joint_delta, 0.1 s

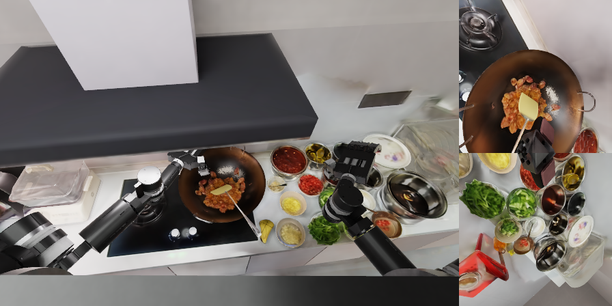R joints 122 -78 -126 -69 -63 63 66, 624 -500 379, 77 12 -63, 13 -99 -3, 117, tips -37 85 167, 69 210 227, 65 238 202, 65 257 170. L joints 43 91 137 46 65 -9 87, 689 115 353, 12 -87 -48, -89 -31 33, 122, tips -34 -91 164, 70 -224 214, 64 -250 188, 62 -267 155. Torso joints 321. Base. Camera 112 -1 1162, 62 0 -79, 0 -100 0

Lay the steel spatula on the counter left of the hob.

Ri500500500m500500500r500500500 L468524513451505620446500t500500500i500500500m499500500
